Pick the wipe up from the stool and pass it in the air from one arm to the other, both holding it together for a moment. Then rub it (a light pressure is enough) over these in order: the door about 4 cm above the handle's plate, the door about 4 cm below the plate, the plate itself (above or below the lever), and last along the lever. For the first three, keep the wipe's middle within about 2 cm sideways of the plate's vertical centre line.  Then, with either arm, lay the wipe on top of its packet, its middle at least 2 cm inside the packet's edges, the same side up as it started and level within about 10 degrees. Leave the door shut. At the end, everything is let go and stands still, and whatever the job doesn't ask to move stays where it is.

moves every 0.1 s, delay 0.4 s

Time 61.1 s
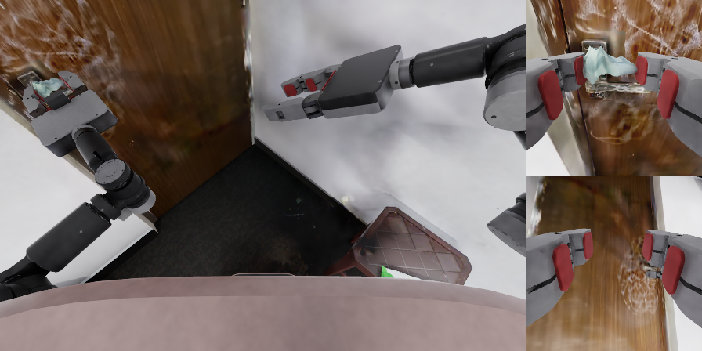C561 R510611362430560540447495415074e616585286 L357616383431514571572501569065e398614258 E500561

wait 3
L499500501
hold
hold
L499500501
hold
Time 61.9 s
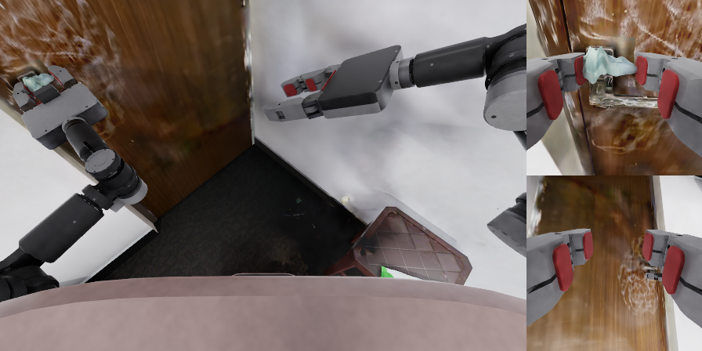C561 R510611362430560540447495415074e616585286 L354615385431514571571500570065e396613260 E500561

hold
L499500501
hold
hold
L499500501
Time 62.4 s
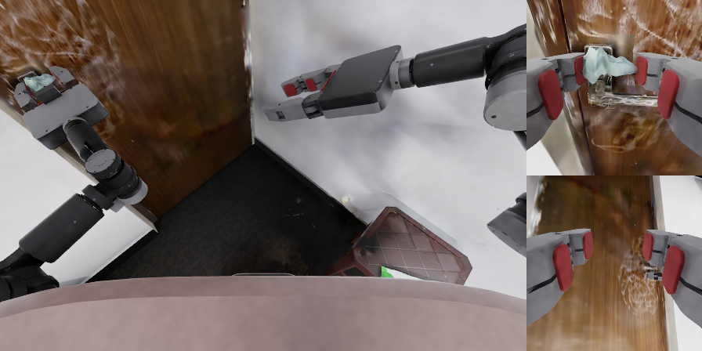C561 R510611362430560540447495415074e616585286 L354616385431515571572500570065e396613261 E500561

hold
L499500501
hold
L499500501
hold
L499500501
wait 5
L496500496
L493500493
L492500493
L493501494
L499500499
L504500504
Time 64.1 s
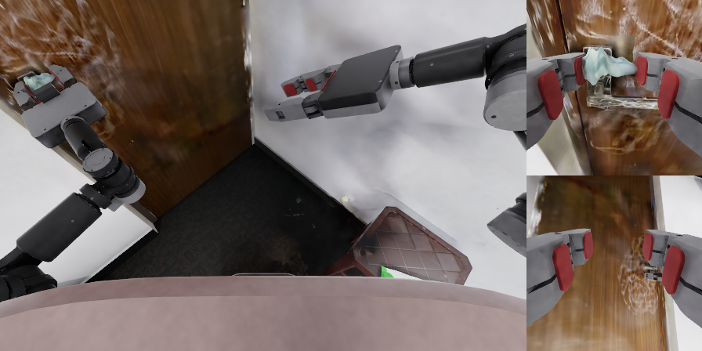C561 R510611362430560540447495415074e616585286 L353615386431515571572500569065e395613260 E500561

L505500505
L505500504
L504500504
L504500504
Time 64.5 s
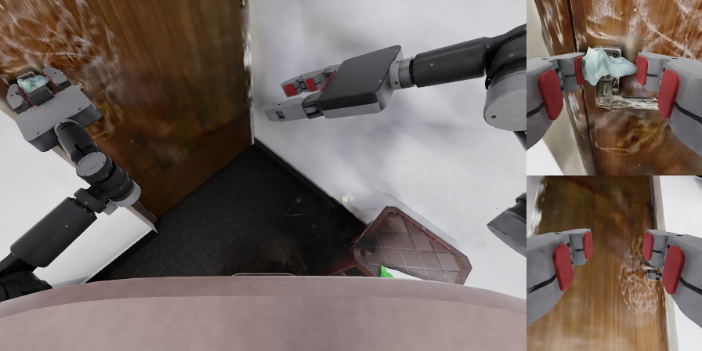C561 R510611362430560540447495415074e616585286 L350615384431515571572500570065e394613259 E500561

L503500503
L500500500
L498500498
L498500498
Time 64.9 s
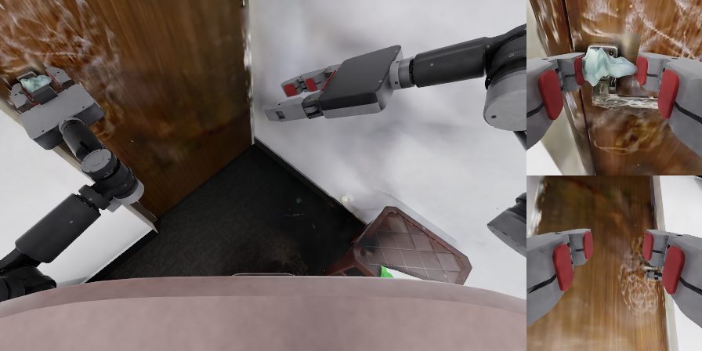C561 R510611362430560540447495415074e616585286 L351616385430515570571500570065e395613260 E500561

L498500498
L498500498
L498500498
L498500498
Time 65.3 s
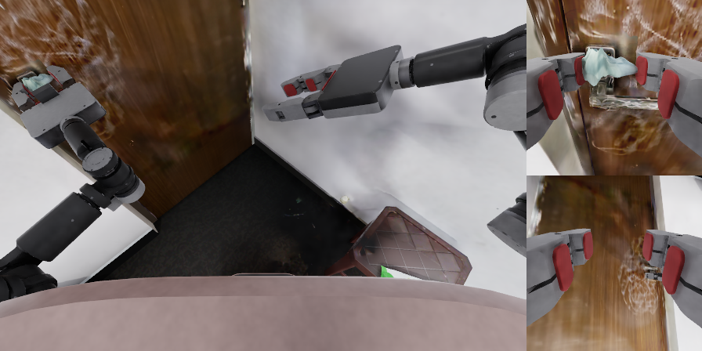C561 R510611362430560540447495415074e616585286 L352616385431515570571500570065e395612261 E500561

L498501498
L498500498
L498500498
L498500499
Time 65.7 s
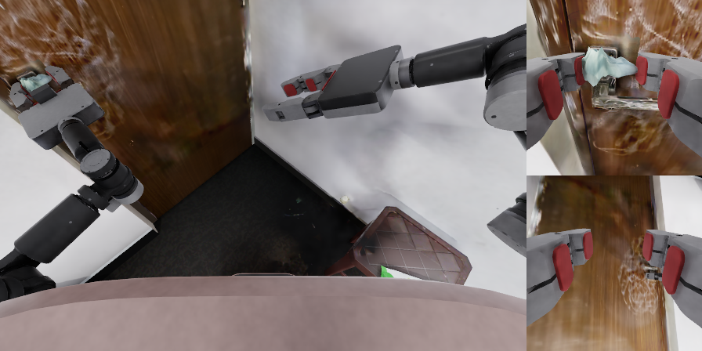C561 R510611362430560540447495415074e616585286 L351615385431515571571500570065e395613260 E500561

L498500498
L498500498
L498501498
hold
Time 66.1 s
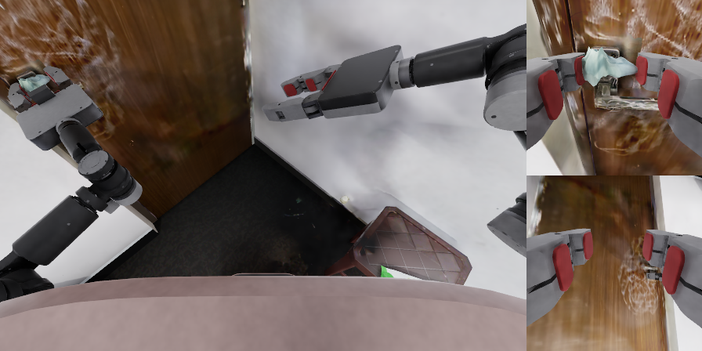C561 R510611362430560540447495415074e616585286 L351615384431514571572500570065e394613259 E500561

hold
hold
hold
hold
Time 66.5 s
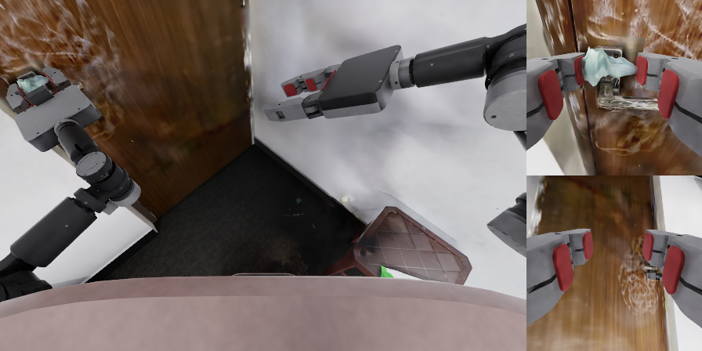C561 R510611362430560540447495415074e616585286 L350615383431514571572500570065e394613259 E500561

L514499498e509501502
L545496493499500499500e529501505
L568489488e543499506
L556487489e536498504
L526493496e516499502
L505499499
hold
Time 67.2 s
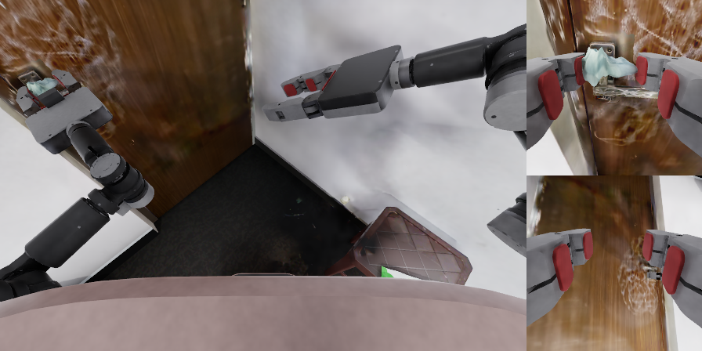C561 R510611362430560540447495415074e616585286 L361614380430516570571500570065e400614259 E500561

hold
hold
L502501503e501499502
L504506510e502497506
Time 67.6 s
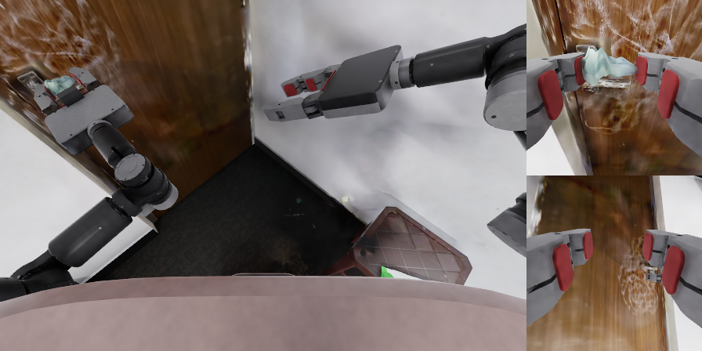C561 R510611362430560540447495415074e616585286 L372611379431516571572500570065e408613260 E500561

L507512517e504494510
L508517521501501501500e505492513
L508521522e505490515
L505524520e506488517
L503522518499499499500e507488516
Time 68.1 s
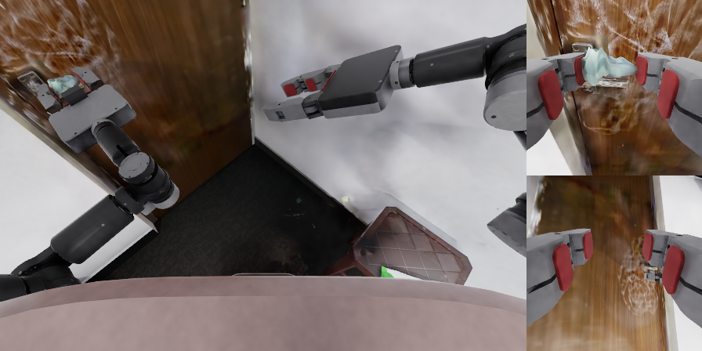C561 R510611362430560540447495415074e616585286 L373613381431516571572500570065e409612262 E500561

L501519512e506490513
L501511507e503494507
L500504503e501498502
hold
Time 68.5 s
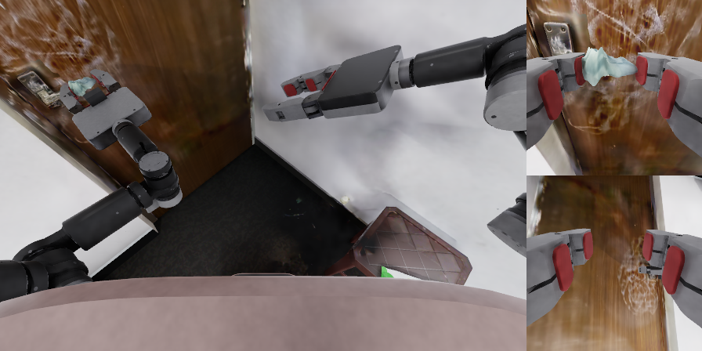C561 R510611362430560540447495415074e616585286 L376623390432515571572500569065e410608268 E500561

hold
hold
hold
hold
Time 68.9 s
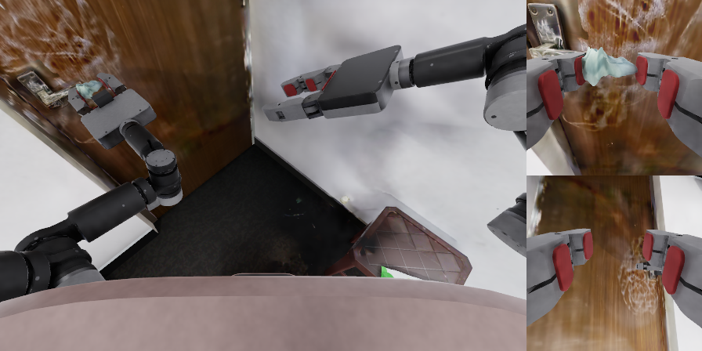C561 R510611362430560540447495415074e616585286 L376627393431516571572500570065e412605271 E500561

L499500500
hold
L499500501
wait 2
L499500501
hold
L499500501
hold
L499500501
hold
L499500501
hold
L499500501
L499500501
L498500501
hold
L500500500
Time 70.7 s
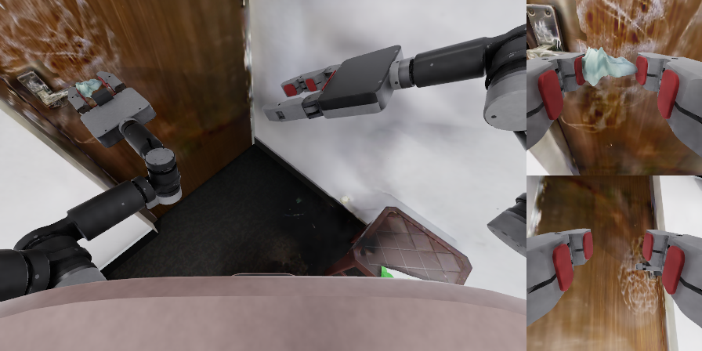C561 R510611362430560540447495415074e616585286 L376627394431516571572500570065e412605272 E500561

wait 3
L495500496
L491500492
L489501490
L489501490
L491501491
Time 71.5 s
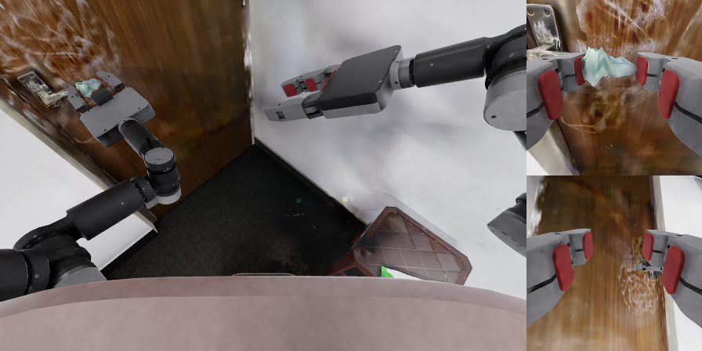C561 R510611362430560540447495415074e616585286 L375627394431516571572499569065e411605271 E500561

L491500491
L491500491
L491501491
L492501492
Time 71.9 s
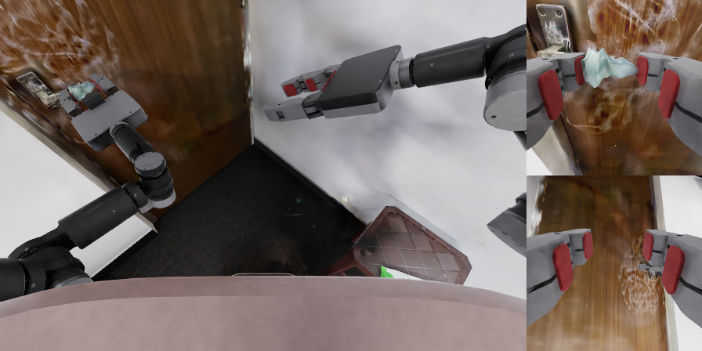C561 R510611362430560540447495415074e616585286 L371627390432516571572499569065e408609267 E500561

L493501493
L493500494
L495500495
L495500496
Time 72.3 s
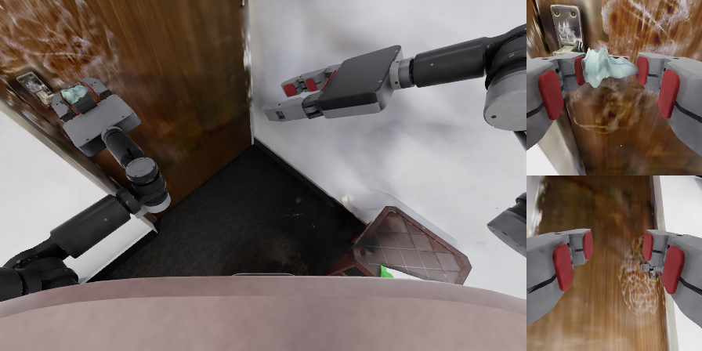C561 R510611362430560540447495415074e616585286 L368627387431516571572499570065e405611264 E500561

L495500496
L496500495
L496501496
L496501496
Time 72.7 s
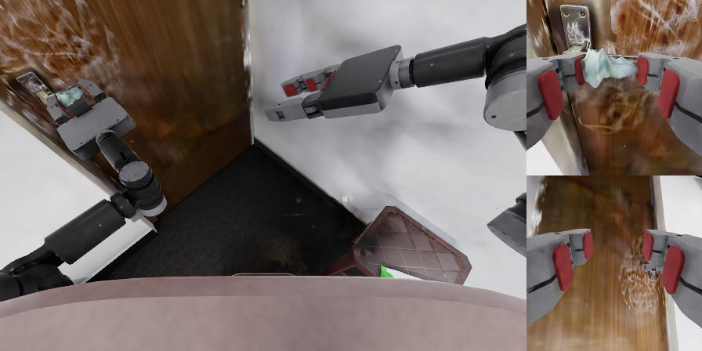C561 R510611362430560540447495415074e616585286 L365627385432516571572499569065e403613261 E500561

L496500497
L497500497
L497500497
L497500497
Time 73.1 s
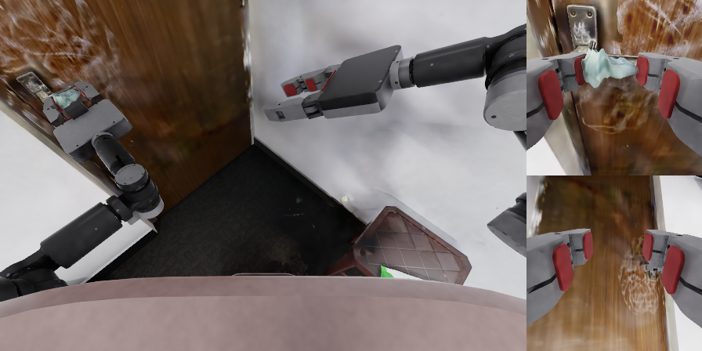C561 R510611362430560540447495415074e616585286 L364627383431516571572499570065e401613260 E500561

L498500498
L498500498
L498500498
L498500498
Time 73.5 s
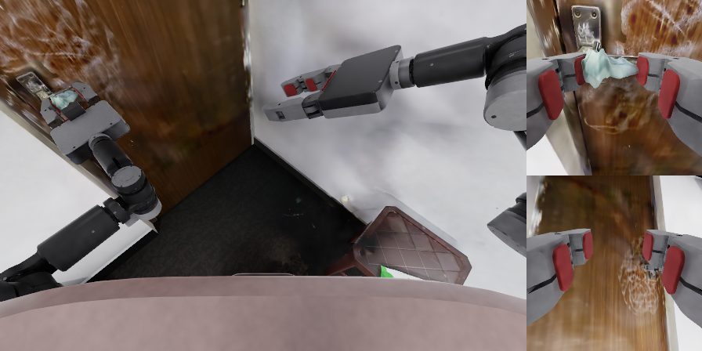C561 R510611362430560540447495415074e616585286 L362627382432516571572499570065e400614258 E500561

L497500498
L497500498
L498500498
L498500498
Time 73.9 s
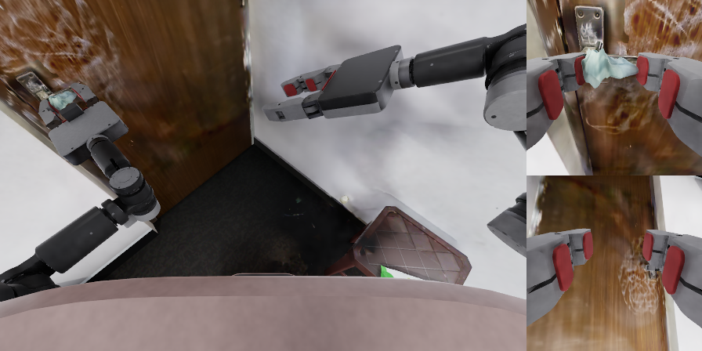C561 R510611362430560540447495415074e616585286 L362627381431516571572499570065e400614258 E500561

L498501497
L498500497
L498500499
hold
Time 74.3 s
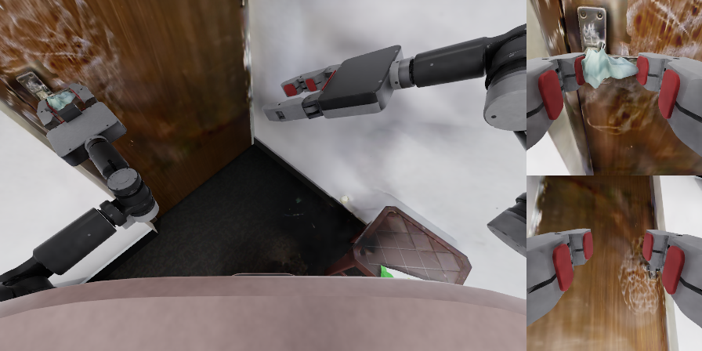C561 R510611362430560540447495415074e616585286 L361627381432516571572499569065e399615257 E500561

hold
hold
hold
L505504501499502500500e499501497
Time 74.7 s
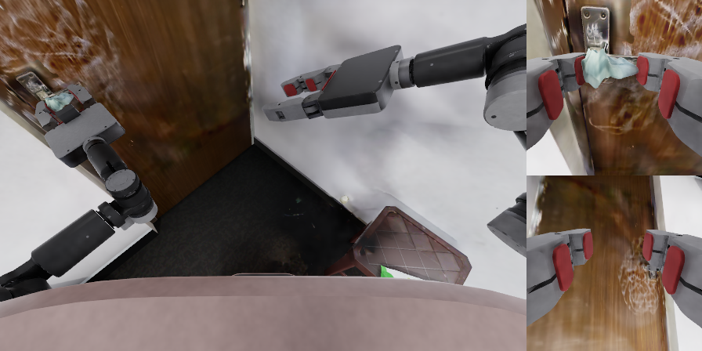C561 R510611362430560540447495415074e616585286 L360627380431516571572499570065e398615256 E500561

L519514506495508498500e497504489
L538523510492516497500e494507479
L557525509491523496500e492509471
L570520505492527496500e490508466
L577508499495528496500e490507465
L577495493498528497500e491505465
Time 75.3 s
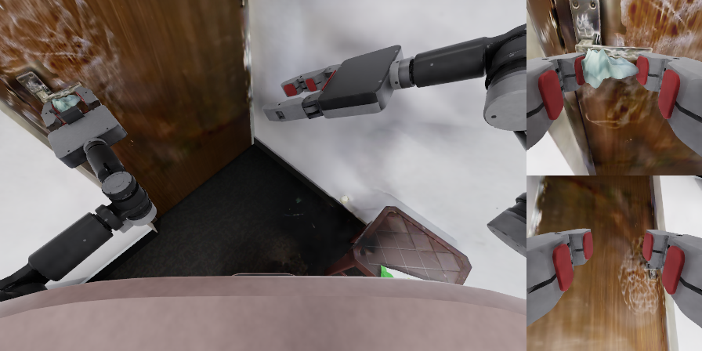C561 R510611362430560540447495415074e616585286 L365630382438521576577502563065e397616253 E500561

L568484488501525497500e492503468
L551480487503518498500e493501475
L530485491502510499500e496500486
L511494496501504499500e498500494
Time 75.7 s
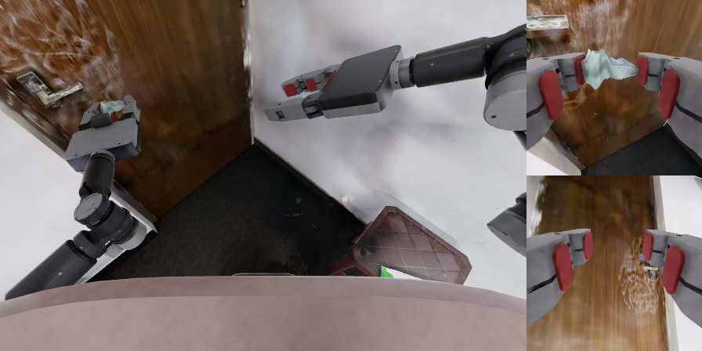C561 R510611362430560540447495415074e616585286 L396635383473531591596502527065e394619240 E500561

L501499499
hold
hold
hold
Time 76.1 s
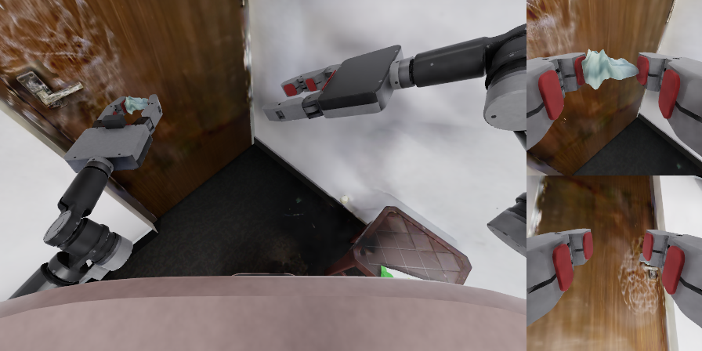C561 R510611362430560540447495415074e616585286 L415629379496528596600500504065e391620231 E500561

B499495495
B497491489
B496486485
B495483484
B494482481
B493481480
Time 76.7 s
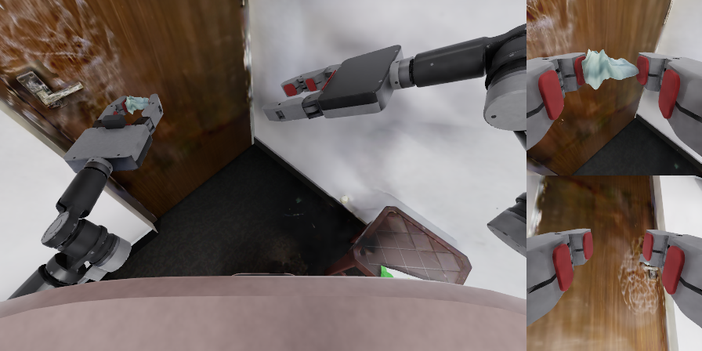C561 R510611362430560540447495415074e616585286 L415628379497528596600499503065e391620230 E500561

B493481480
B493481480
B493482480
B493482480
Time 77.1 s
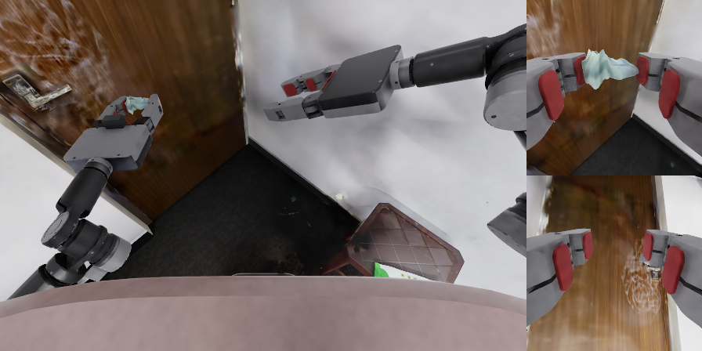C561 R510611362430560540447495415074e616585286 L415628379497528596600499504065e391620230 E500561

B493482480
B494482480
B494482480
B494482480
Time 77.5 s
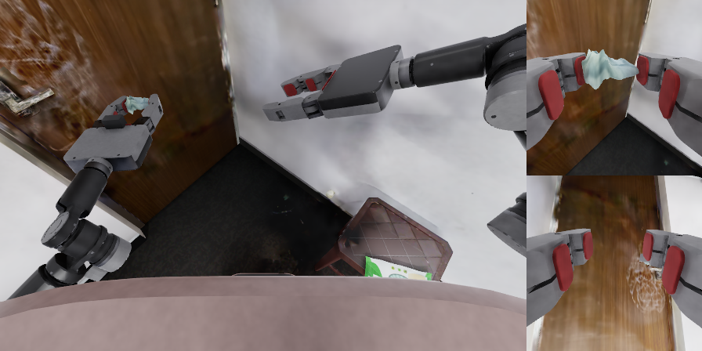C561 R510611362430560540447495415074e616585286 L415628379497528596600499504065e391620230 E500561

B493482480
B493481480
B493481480
B493481480
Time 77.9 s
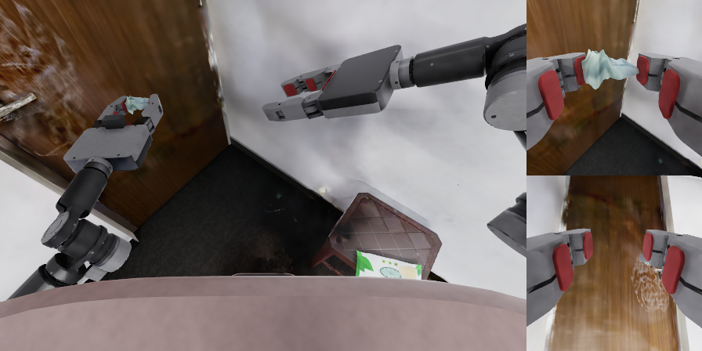C561 R510611362430560540447495415074e616585286 L415628379497528596600499504065e391620230 E500561

B493481480
B493482480
B493482480
B494482480
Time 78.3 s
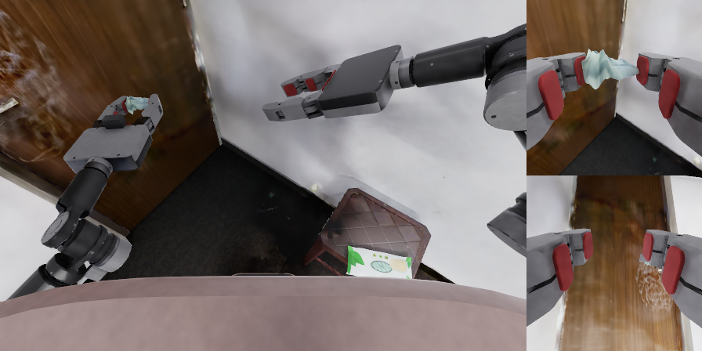C561 R510611362430560540447495415074e616585286 L415628379497528596600499504065e391620230 E500561

B494482480
B494481480
B493481480
B493481480
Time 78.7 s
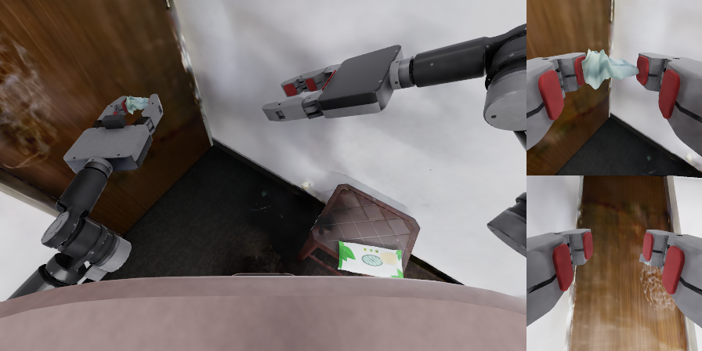C561 R510611362430560540447495415074e616585286 L415628379497528596600499504065e391620230 E500561

B493481480
B493482480
B494482480
B494482480
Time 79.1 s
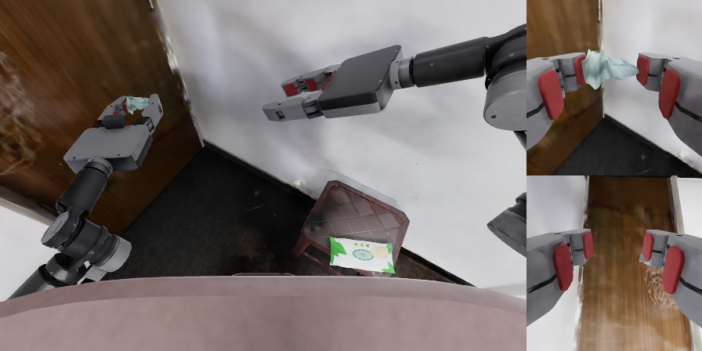C561 R510611362430560540447495415074e616585286 L415628379497528596600499504065e391620230 E500561

B494482480
B493481480
B493481480
B493481480
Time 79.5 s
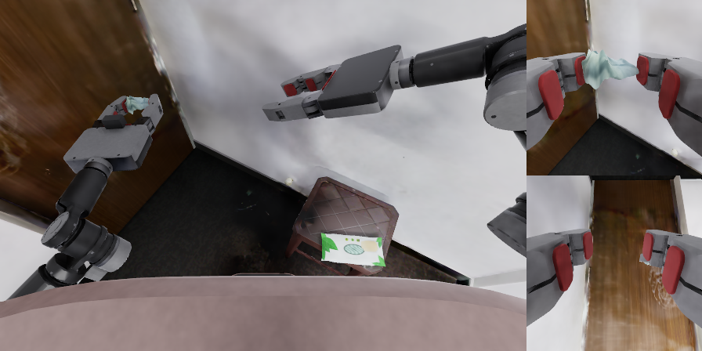C561 R510611362430560540447495415074e616585286 L415628379497528596600499504065e391620230 E500561

B493481480
B494481480
B494482480
B494482480
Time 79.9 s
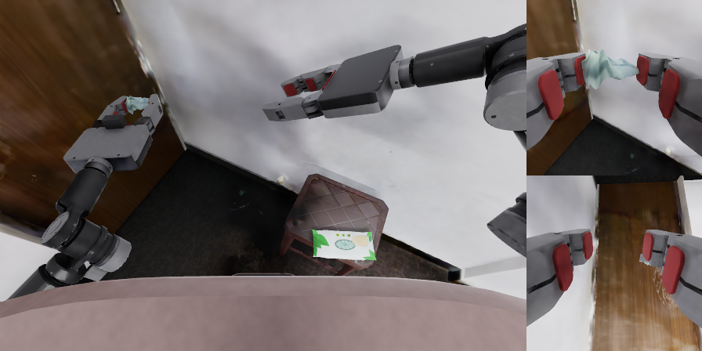C561 R510611362430560540447495415074e616585286 L415628379497528596600499504065e391620230 E500561

B494482480
B493481480
B493481480
B493481480
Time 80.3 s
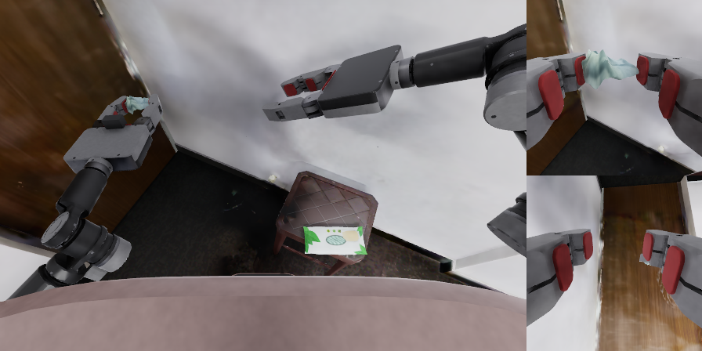C561 R510611362430560540447495415074e616585286 L415628379497528596600499504065e391620230 E500561

B494481480
B494481480
B494482480
B494482480
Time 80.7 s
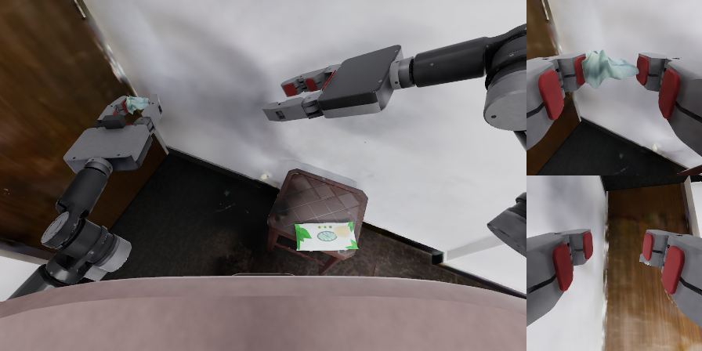C561 R510611362430560540447495415074e616585286 L415628379497528596600499504065e391620230 E500561

B493482480
B494481480
B493481480
B494481480
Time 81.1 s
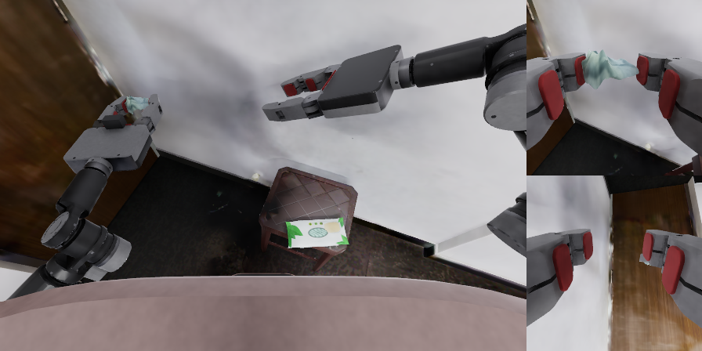C561 R510611362430560540447495415074e616585286 L415628379497528596600499504065e391620230 E500561

B494481480
B494481480
B494481480
B494481480
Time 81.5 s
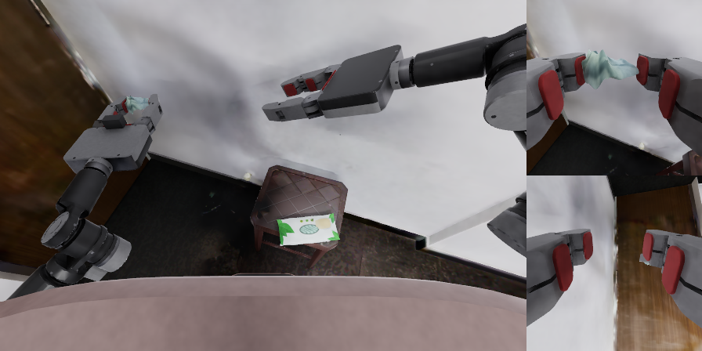C561 R510611362430560540447495415074e616585286 L415628379497528596600499504065e391620230 E500561

B494481480
B493482480
B493482480
B493482480
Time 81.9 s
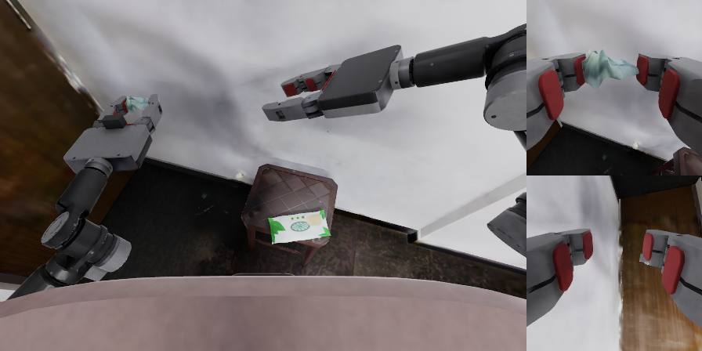C561 R510611362430560540447495415074e616585286 L415628379497528596600499504065e391620230 E500561

B494481480
B494481481
B494481480
B494481480
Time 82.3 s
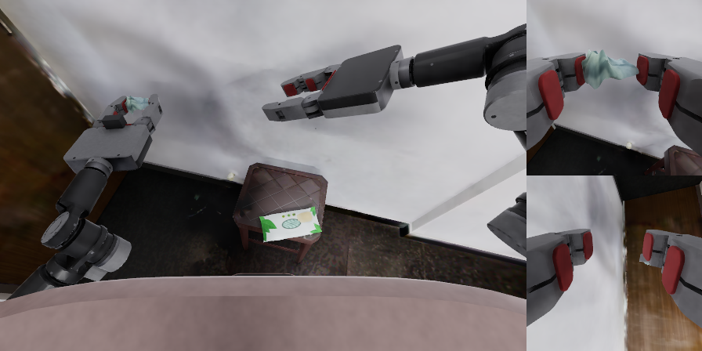C561 R510611362430560540447495415074e616585286 L415628379497528596600499504065e391620230 E500561

B494481480
B494481480
B494481480
B494481480
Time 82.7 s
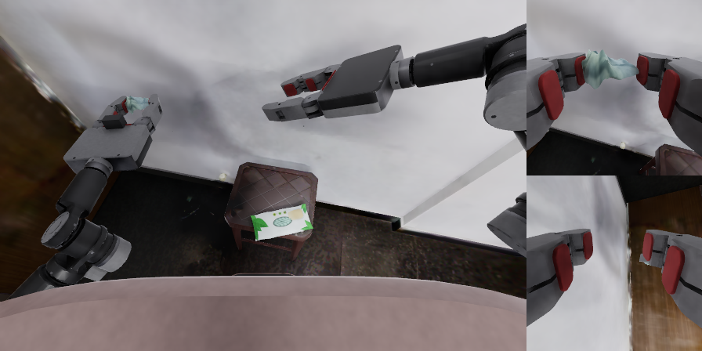C561 R510611362430560540447495415074e616585286 L415628379497528596600499504065e391620230 E500561

B494482480
B494482480
B494482480
B494481480
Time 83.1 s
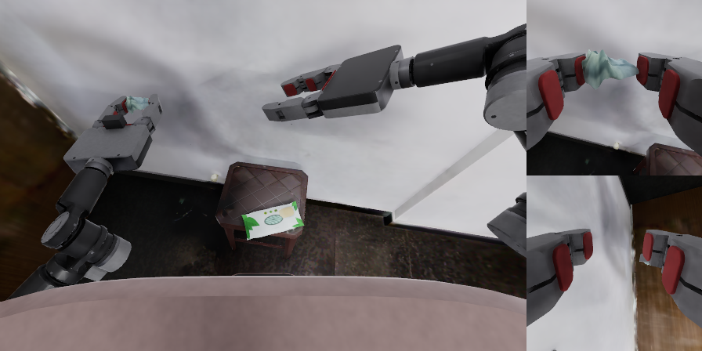C561 R510611362430560540447495415074e616585286 L415628379497528596600499504065e391620230 E500561

B494481480
B494481480
B494481480
B494481480
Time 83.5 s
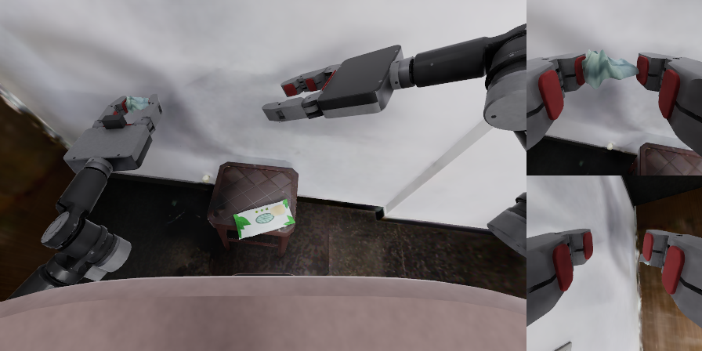C561 R510611362430560540447495415074e616585286 L415628379497528596600499504065e391620230 E500561

B494481480
B494481480
B494481480
B494481481
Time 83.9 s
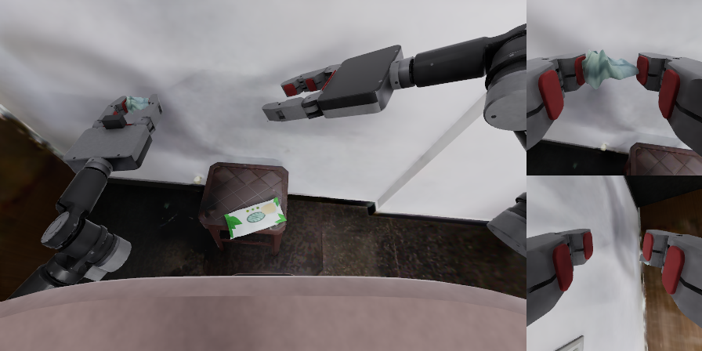C561 R510611362430560540447495415074e616585286 L415628379497528596600499504065e391620230 E500561

B494481480
B494482480
B494482480
B494482480
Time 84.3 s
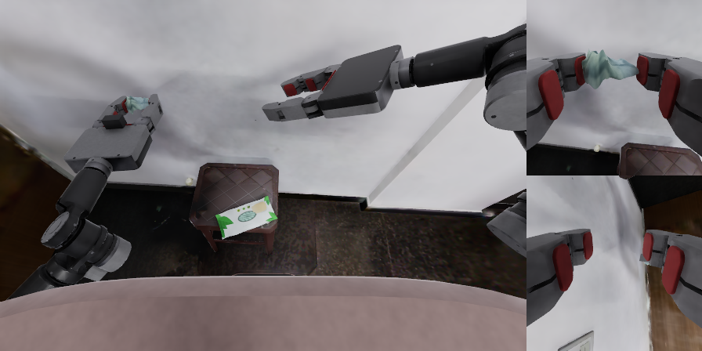C561 R510611362430560540447495415074e616585286 L415628379497528596600499504065e391620230 E500561

B494481480
B494481480
B494481480
B495481480
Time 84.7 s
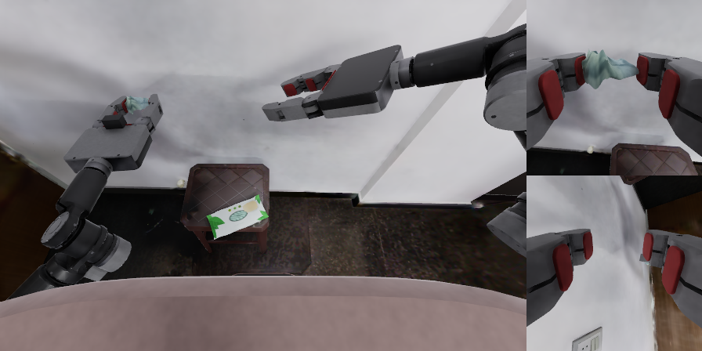C561 R510611362430560540447495415074e616585286 L415628379497528596600499504065e391620230 E500561

B495481480
B496486485
B497491491
B499495495
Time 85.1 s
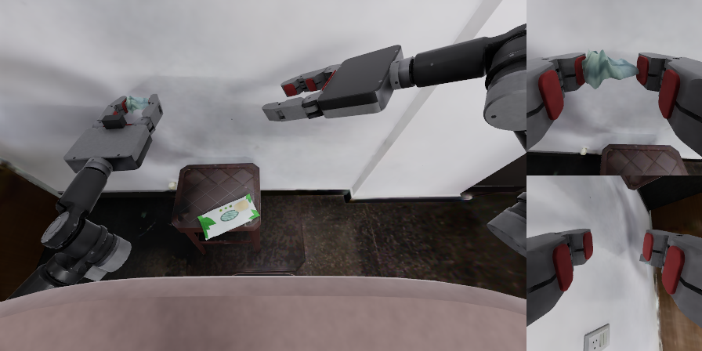C561 R510611362430560540447495415074e616585286 L415628379497528596600499504065e391620230 E500561

hold
hold
hold
hold
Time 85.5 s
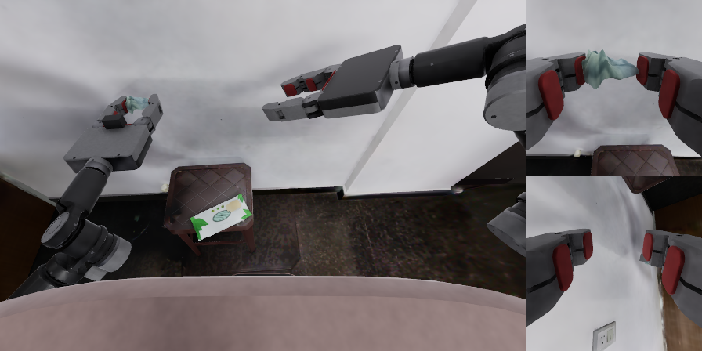C561 R510611362430560540447495415074e616585287 L415628379497528596600499504065e391620230 E500561

hold
L502505500499501501500e502500500
L508521500497503504500e505501498
L513543499494506507500e508501496
L518563496490509509500e512501493
L521580489488510509500e516501491
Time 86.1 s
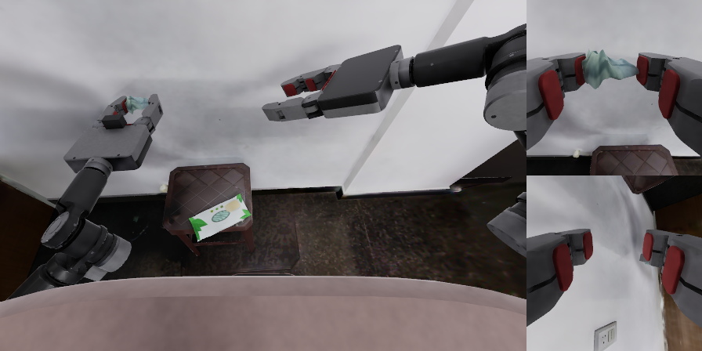C561 R510611362430560540447495415074e616585286 L415629379497528596600499503065e391620230 E500561

L524592480487512508500e518500489
L525601469486513506500e520499487
L526601458486512503500e521498487
L528598448486511500500e522497487
